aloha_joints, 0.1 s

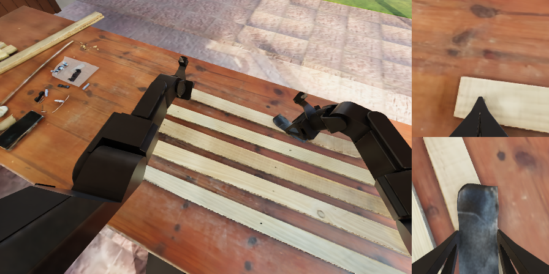R joints -19 32 14 -71 -31 43 53, 574 -280 26, 36 37 -85, 70 -71 -1, 46. L joints 38 0 -16 43 9 -7 -40, 747 104 23, 61 -20 -77, -31 -95 0, 0. Torso joints 50. Base. Camera 220 24 562, 50 0 -87, 0 -100 0
[0.671, -0.008, -0.277, 0.754, 0.157, -0.129, -0.706, 0.00, -0.333, 0.553, 0.247, -1.237, -0.536, 0.754, 0.925, 0.46, 0.050, 0.000, 0.000, 0.000]

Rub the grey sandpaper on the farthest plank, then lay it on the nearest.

[0.663, -0.009, -0.278, 0.742, 0.158, -0.130, -0.708, 0.00, -0.312, 0.595, 0.231, -1.237, -0.554, 0.781, 0.913, 0.40, 0.050, 0.000, 0.000, 0.000]
